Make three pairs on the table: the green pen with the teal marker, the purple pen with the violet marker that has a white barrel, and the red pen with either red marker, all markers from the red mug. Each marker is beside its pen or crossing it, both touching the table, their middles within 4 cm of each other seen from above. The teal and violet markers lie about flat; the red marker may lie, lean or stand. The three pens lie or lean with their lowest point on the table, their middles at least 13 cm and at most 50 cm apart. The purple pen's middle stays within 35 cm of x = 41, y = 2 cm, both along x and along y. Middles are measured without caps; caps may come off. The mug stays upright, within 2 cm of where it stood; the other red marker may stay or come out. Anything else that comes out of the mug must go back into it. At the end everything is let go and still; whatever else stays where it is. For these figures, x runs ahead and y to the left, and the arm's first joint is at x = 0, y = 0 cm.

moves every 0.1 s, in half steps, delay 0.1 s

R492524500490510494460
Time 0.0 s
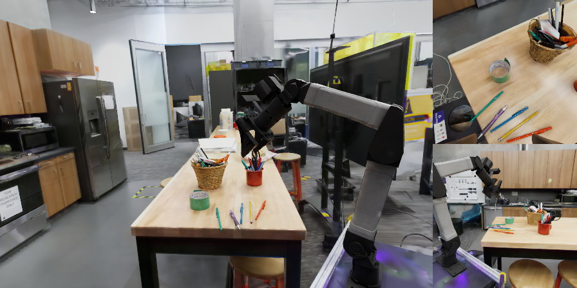C510 R522543448441566547563501577073

R484546501480520489460
R478568503469530481463
R472588505463536477485
R472590507463540477505
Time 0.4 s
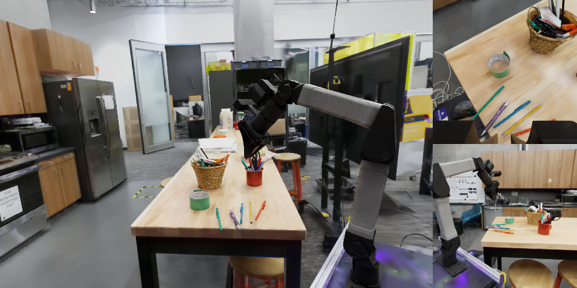C510 R519552448453577543572505569023

R474584505467542479500
R472578503467542481500
R472576503467542481500
R472578503467542481500
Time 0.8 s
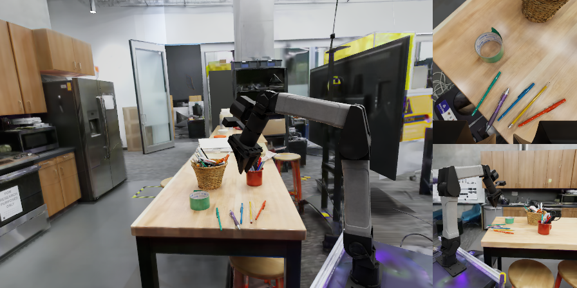C510 R516562448468587537583507556023

R472582501467542479500
R472582499467540479500
R470582499467540479500
R470580497469538481500
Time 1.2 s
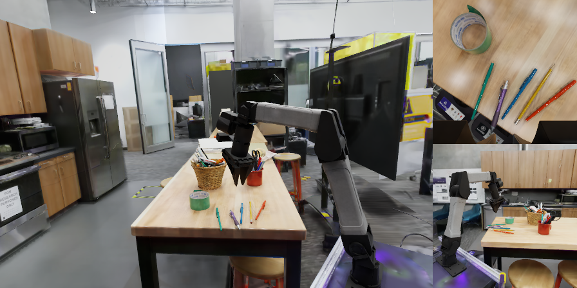C510 R512573448484595525592505539023

R472576497473536483500
R478564495478530487500
R484554495482524491500
R488546494484518493500
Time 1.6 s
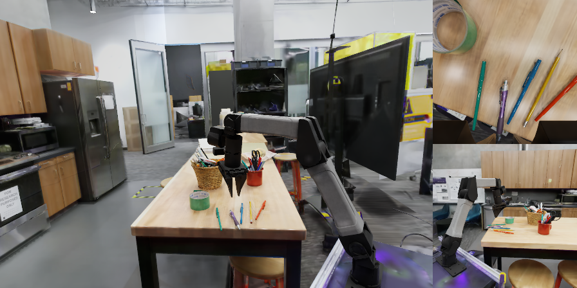C510 R509583448494599516597502524023

R492544496486514493500
R494542496486512493500
R494542496488510490500
R496540496488510490500
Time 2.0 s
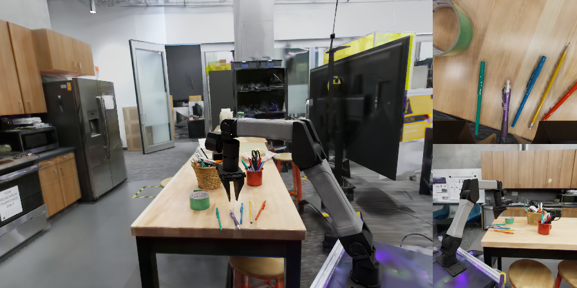C510 R508586448496599513598501521023

R496540496490510490500
R498538496490510492500
R498534496490508492500
R500530496492506492500
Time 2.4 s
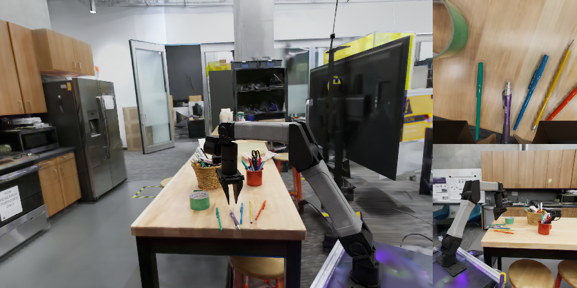C510 R507588448498599511598500518023

R502528498492506492500
R502526498492506494500
R502524498494504494500
R502524498494504494500
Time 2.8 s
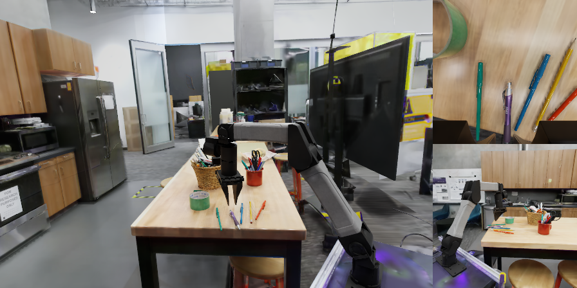C510 R507589448498599510598500518023

R504522498494504494500
R504516498496504496500
R504508500
R504504498
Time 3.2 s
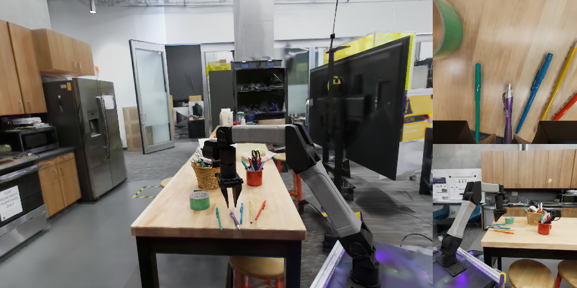C510 R506591448500600509599499516023

R504504498
R504504498
R504504498
R504504498
R504502498
hold
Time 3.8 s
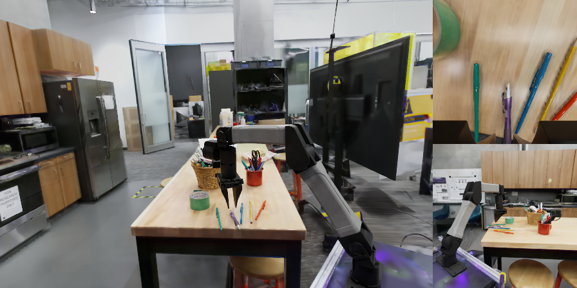C510 R507591448500600508599498515023

hold
hold
hold
R500516502
R500530504
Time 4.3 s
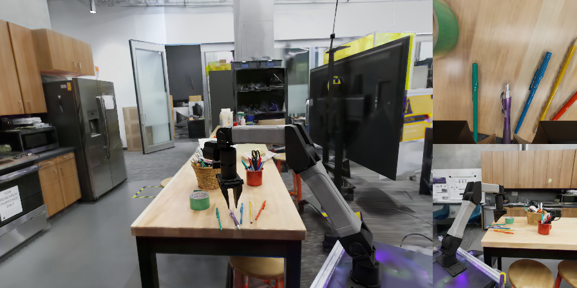C510 R507593447501600508599498515023

R500524504
R500516506
R498514506
R498514506
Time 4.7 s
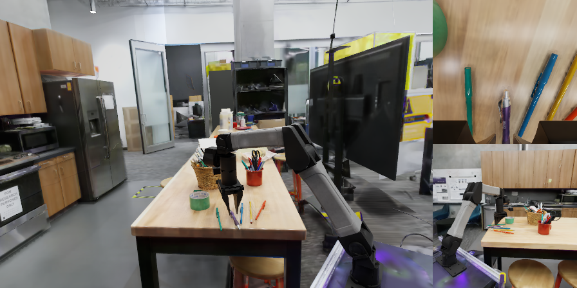C510 R507599448502600507599497515023

R500506504
R496502504
R496502504
R496502504
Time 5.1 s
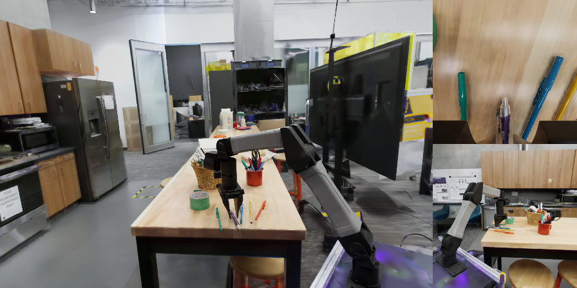C510 R508602448503600506599496514023

R496504504
R496500504
R496498502
R496498502
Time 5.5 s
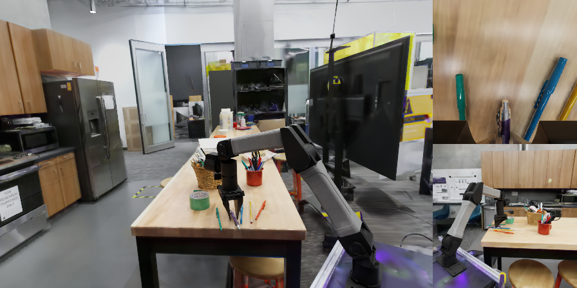C510 R508603448502600506599497514023

R496498502
R496498502
R496498502
R496498502
R496498502
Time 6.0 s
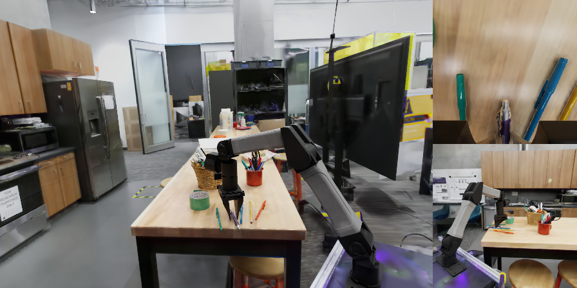C510 R508603448501600506599498515023

R496498502
R498498502
R498498502
R498498502
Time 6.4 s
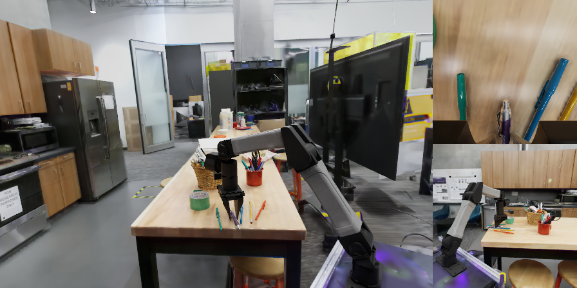C510 R508603448501600506599498515023

R498498504
R498498504
R498498504502500500495
R498498504502500500495
R502498502500500498490
R504498502500500498492
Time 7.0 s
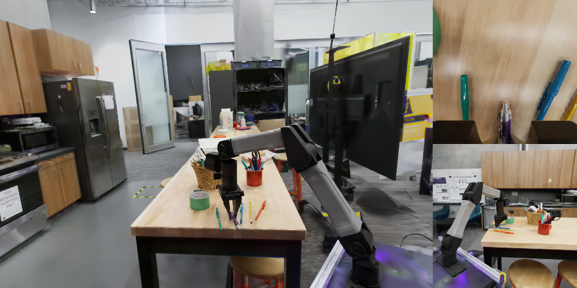C510 R507603449499600507599500515014

R504498502500500498493
R504498500500500498494
R502498500500500498495
R502498500500500498495
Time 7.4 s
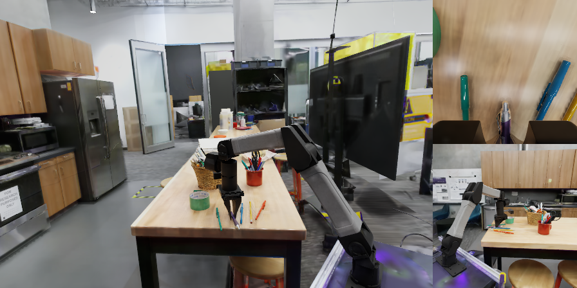C510 R507603449499600507599499515012

R500498502502500500505
hold
R502478504500504500500
R506458508500506500500
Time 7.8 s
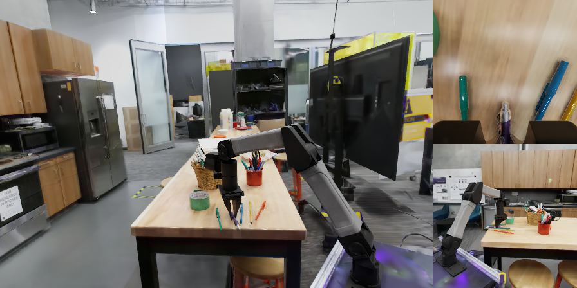C510 R509601449502600507599497515012

R511452524502518504500
R517460539502528508500
R534468549502540508500
R540468555502544508500
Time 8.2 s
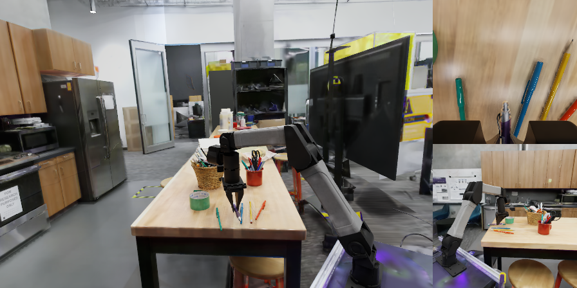C510 R513596455503600508600497502012

R542466557504550510500
R540462557506552514500
R542460559508554514500
R546458556506554514500
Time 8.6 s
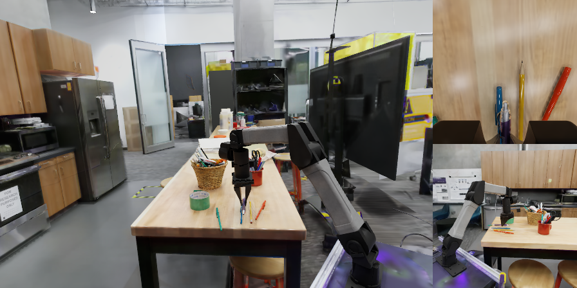C510 R520595464504600508598498479012

R546462556506554514500
R544466558506556514500
R544468558508556514500
R542468561510556514500
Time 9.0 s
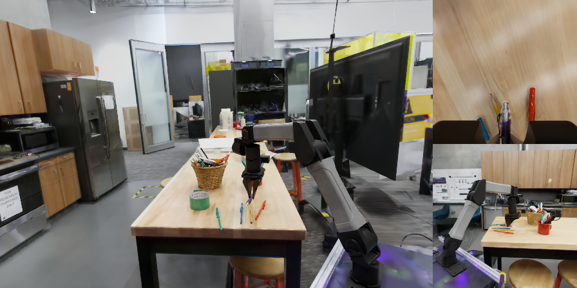C510 R531594475505599509586500449012

R544472558510556512500
R542476563510556514500
R542478565510556514500
R542484569510556514500
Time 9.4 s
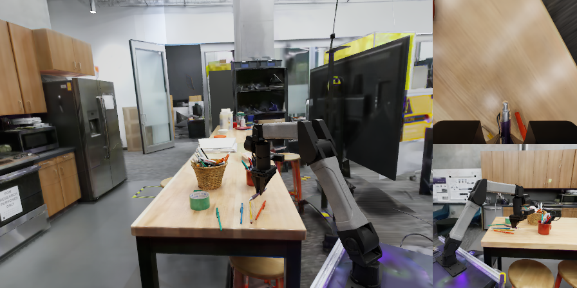C510 R539594483506599509570503429012

R540490569510554512500
R540498567508554512500
R534512561506550510500
R530524555502544510500
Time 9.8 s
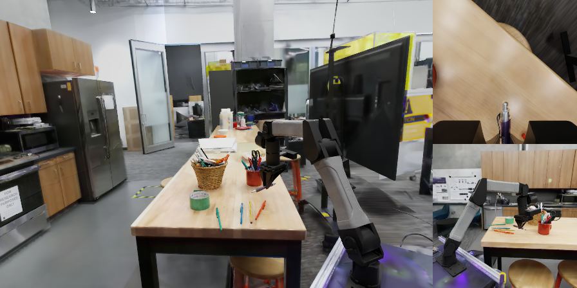C510 R548592493506599514548510413012

R515524537500530508500
R511524532500526506500
R507522530500522506500
R509524528500520506500
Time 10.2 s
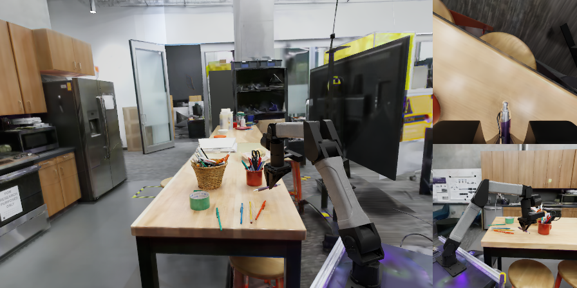C510 R551595497507599513535510407012

R507522524500516506500
R503522516500510506500
R496524508500506506500
R496530502496504504500
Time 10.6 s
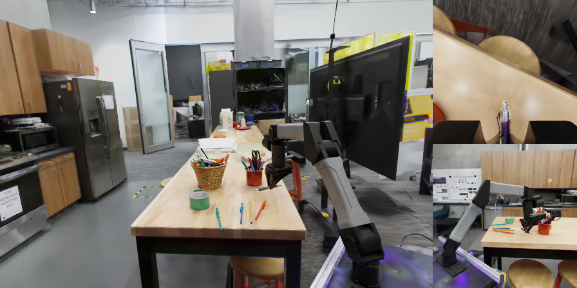C510 R552596501506598516530514406012

R500538494492504502500
R500538494492504502500
R500542494492504502500
R500536492492502502500
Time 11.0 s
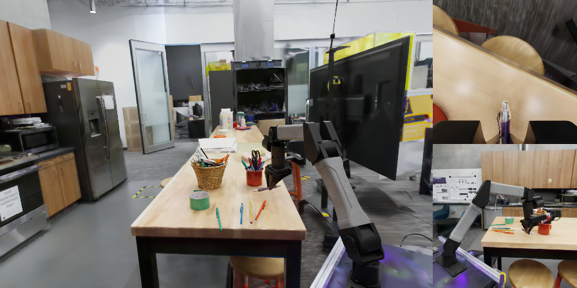C510 R552598502506598516529514405012

R500532492492502502500
R500528492494502502500
R500528492494502502500
R500526490492502502500
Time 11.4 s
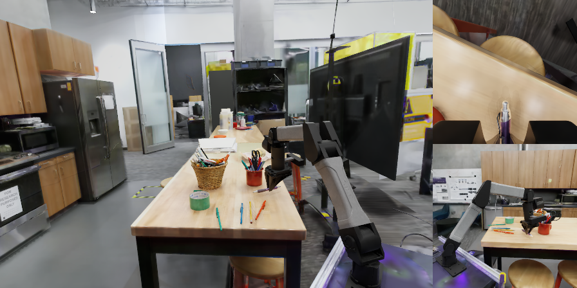C510 R552599502506598516529514405012

R500520492494502504500
R500516494494502504500
R498514496496502504500
R496506498
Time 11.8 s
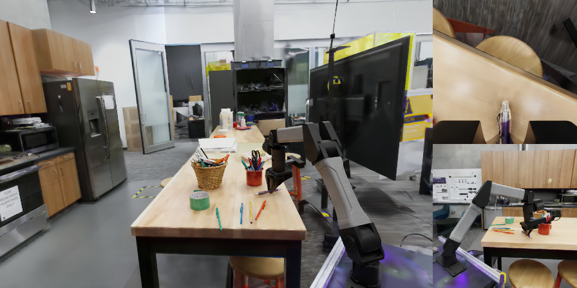C510 R553601501507599514528512405012

R496504498
R496502498
hold
hold
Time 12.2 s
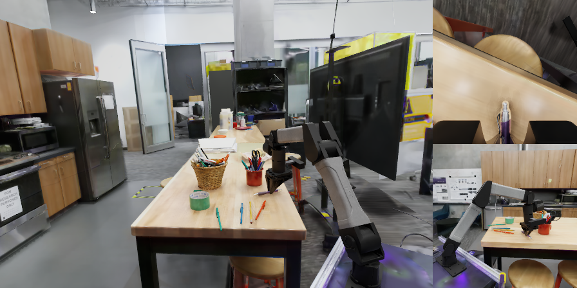C510 R552602501505599514528512405012

hold
hold
R500500500500500500514
R500500500500500500512
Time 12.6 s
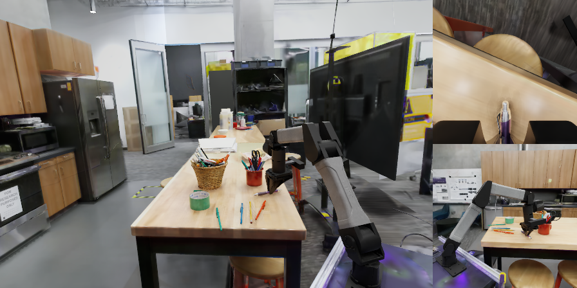C510 R552602501505599514528512405015

R500500500500500500507
hold
hold
hold
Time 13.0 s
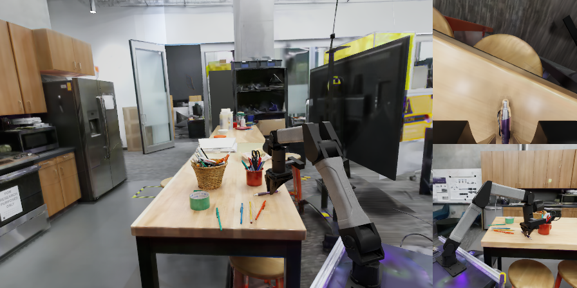C510 R552602501505599514528512405022

hold
R500482498500498498500
R498462496
R494450502506492494500
R485440519518484489500
R485444523521478483500
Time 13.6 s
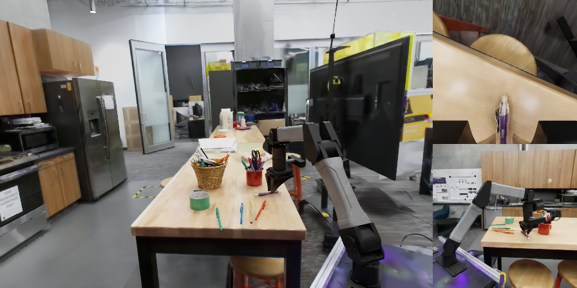C510 R552597500507599514530511405022

R483450517521472477500
R481456517523466473500
R485464519525464469500
R487466522527462465500
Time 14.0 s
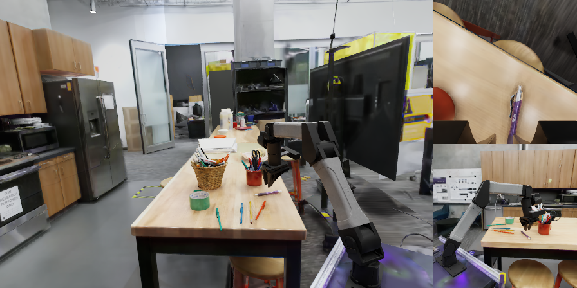C510 R549593502514596523543515411022

R487462524529460463500
R489460522529460463500
R491456522531460463500
R493454518529460463500
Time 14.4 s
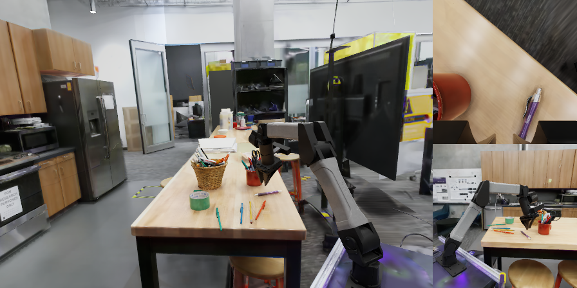C510 R545592507521589539561520423022

R496454508527460461500
R496444508529460461500
R496434506529460463500
R496430504529462461500
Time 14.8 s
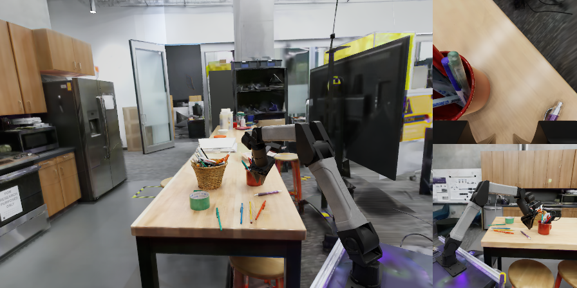C510 R542592510526580554577517439022

R496432504529462461500
R496434504529462461500
R496436500527462461500
R498438500525462459500
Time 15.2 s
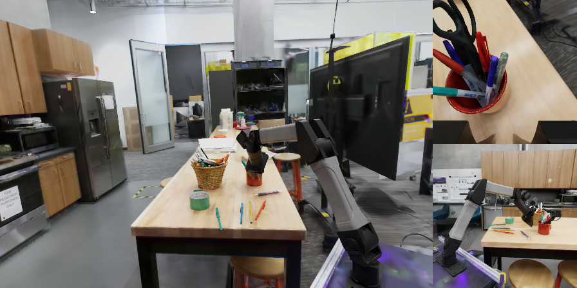C510 R539589513525567570589512456022

R498436500525462459500
R496436498525462459500
R496438496524462457500
R494438496524462457500
